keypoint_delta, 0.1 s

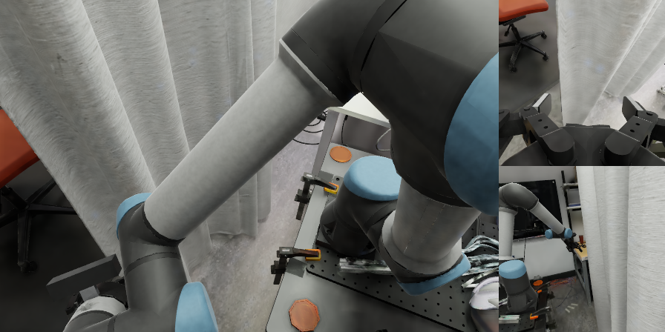R -244 590 205, -21 71 67, 92 -8 37, 85. Camera 734, 0 78 62, 100 0 0

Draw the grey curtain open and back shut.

R422545500506462546517478511
